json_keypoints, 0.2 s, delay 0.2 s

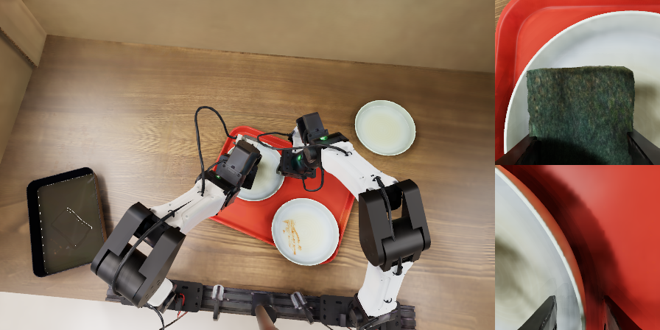R 357 -37 21, -1 40 -92, 2 -92 -40, 27. L 358 83 52, 55 -12 -82, -24 -97 -2, 45. Camera 74 51 924, 31 2 -95, 9 -100 1
{"right": {"points": [358.2, -85.3, 130.9, 356.8, -15.6, 30.4, 357.9, -58.9, 11.5]}, "left": {"points": [291.2, 96.7, 151.4, 350.0, 51.5, 51.7, 365.2, 114.2, 53.1]}}

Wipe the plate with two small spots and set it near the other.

{"right": {"points": [357.6, -86.4, 131.3, 356.0, -17.9, 30.3, 356.9, -58.8, 12.4]}, "left": {"points": [291.1, 96.8, 151.3, 351.1, 56.4, 51.8, 363.9, 109.2, 52.9]}}
